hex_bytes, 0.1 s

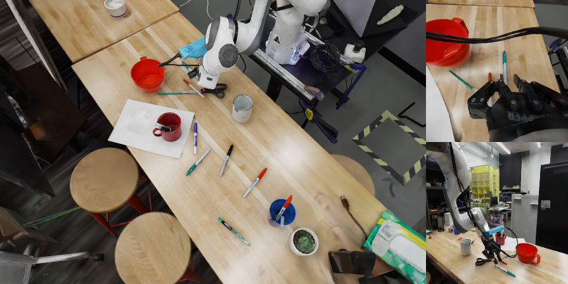R -68 914 804, -34 80 49, 81 -1 59, 34. Camera 962, 0 89 46, 100 0 0

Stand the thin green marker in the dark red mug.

7FB8017FE8008008009C1
